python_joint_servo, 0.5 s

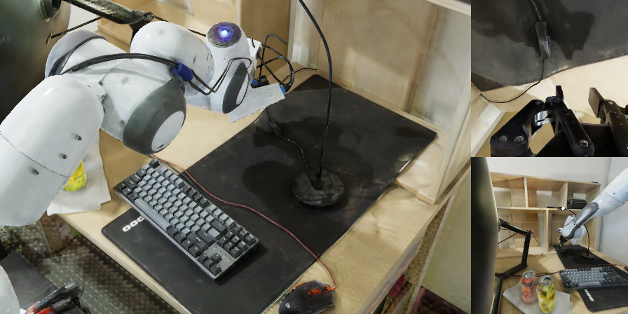R joints -6 54 20 -85 -22 163 -41, 805 170 84, 44 17 -88, -81 51 -30, 40. Camera -80 -572 995, 54 48 -69, 66 -75 0
arm.servo_j([-0.109, 0.938, 0.356, -1.480, -0.386, 2.847, -0.719])
arm.gripper.move(0.040)

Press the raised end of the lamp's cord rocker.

arm.servo_j([-0.090, 1.089, 0.359, -1.265, -0.390, 2.775, -0.789])
